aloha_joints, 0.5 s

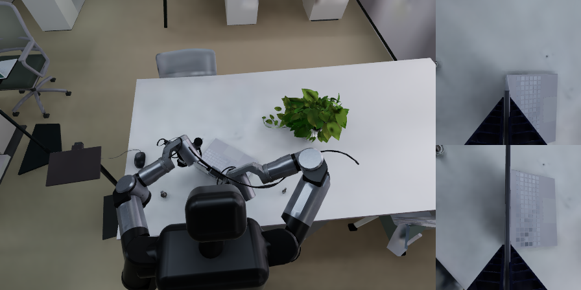R joints -106 -63 97 -136 -57 61 -35, 365 -79 234, 48 22 -85, 77 -57 28, 8. L joints -76 36 -50 -88 48 97 -26, 510 101 230, 42 14 -89, 77 -58 27, 8. Camera -122 -30 1334, 53 -2 -85, -9 -100 -3
[-1.322, 0.630, -0.875, -1.535, 0.844, 1.687, -0.447, 0.08, -1.854, -1.100, 1.689, -2.377, -0.989, 1.073, -0.617, 0.08]

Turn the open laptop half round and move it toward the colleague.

[-1.360, 0.606, -0.936, -1.607, 0.864, 1.863, -0.901, 0.00, -1.823, -1.310, 1.761, -2.175, -1.256, 0.688, -1.439, 0.00]
